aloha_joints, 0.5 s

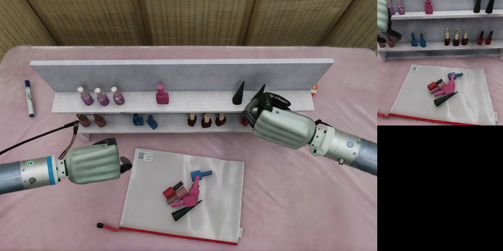R joints 62 -63 -17 -61 -108 87 -40, 499 -188 300, 68 11 -73, -9 99 6, 22, tips -27 96 111, -47 121 133, -43 80 86, -55 81 70, -70 83 57. L joints -62 -58 12 -80 122 68 13, 390 162 190, 28 -7 -96, -1 -100 7, 31, tips 5 93 118, 22 124 140, 25 80 89, 38 82 73, 54 83 61. Camera 222 -27 857, 36 1 -93, 2 -100 0
[-1.088, -1.020, 0.212, -1.388, 2.128, 1.192, 0.223, 0.31, 0.005, 0.093, 0.118, 0.022, 0.124, 0.140, 0.025, 0.080, 0.089, 0.038, 0.082, 0.073, 0.054, 0.083, 0.061, 1.078, -1.095, -0.291, -1.066, -1.884, 1.515, -0.695, 0.22, -0.027, 0.096, 0.111, -0.047, 0.121, 0.133, -0.043, 0.080, 0.086, -0.055, 0.081, 0.070, -0.070, 0.083, 0.057]

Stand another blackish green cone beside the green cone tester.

[-1.285, -1.294, 0.232, -1.180, 2.345, 1.200, 0.333, 0.39, 0.005, 0.093, 0.118, 0.022, 0.123, 0.140, 0.025, 0.080, 0.089, 0.038, 0.082, 0.073, 0.054, 0.083, 0.061, 1.030, -0.989, -0.283, -1.424, -1.696, 1.427, -0.516, 0.34, -0.027, 0.096, 0.111, -0.047, 0.123, 0.134, -0.043, 0.080, 0.086, -0.055, 0.081, 0.070, -0.070, 0.083, 0.057]
